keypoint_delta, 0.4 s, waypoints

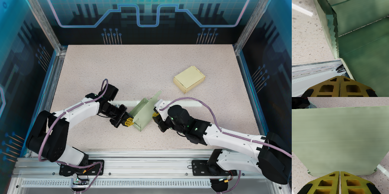R 42 817 377, -63 55 55, 66 0 75, 0. L -69 862 361, 71 68 -15, 57 -45 69, 0. Camera 946, 0 86 50, 100 0 0

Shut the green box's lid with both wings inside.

R500500500500500500500500500 L509497509504496506505498507
